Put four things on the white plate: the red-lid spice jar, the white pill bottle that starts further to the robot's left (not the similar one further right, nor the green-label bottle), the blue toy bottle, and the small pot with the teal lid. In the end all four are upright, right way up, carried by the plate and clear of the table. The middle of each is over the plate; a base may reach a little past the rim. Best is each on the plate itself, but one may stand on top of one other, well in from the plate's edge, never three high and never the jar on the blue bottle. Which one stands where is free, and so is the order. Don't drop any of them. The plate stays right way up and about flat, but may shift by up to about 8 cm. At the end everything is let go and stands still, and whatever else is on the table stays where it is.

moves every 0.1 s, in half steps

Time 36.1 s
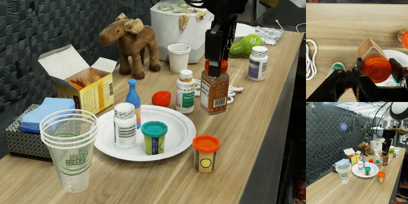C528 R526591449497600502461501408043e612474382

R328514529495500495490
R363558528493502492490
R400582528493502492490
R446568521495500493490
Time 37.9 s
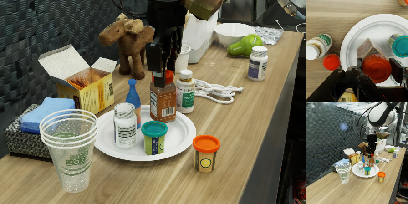C528 R503600453500600500461500408043e594483394

hold
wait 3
R495512497
R485522493
R483532492
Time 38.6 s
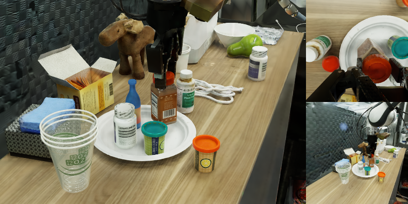C528 R504601452501600500461500408043e594483394

R482540496
R483542503
R484542509
R483536513
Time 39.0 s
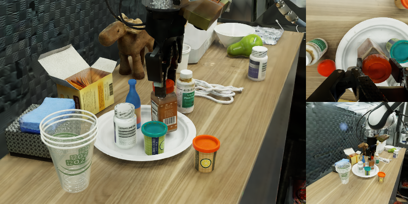C528 R504604450502600499461500408043e592483394

R483530513
R483524513503500505521
R483520511503500505521
R483516511503500505521
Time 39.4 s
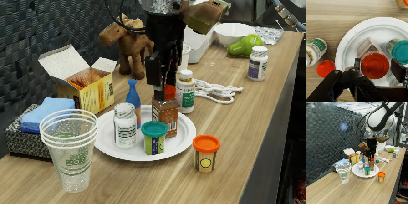C528 R504606451502600499461500408053e592484395

R483516511501500504514
R484498509501500504526
R484478509501500504520
R486440509502500502518
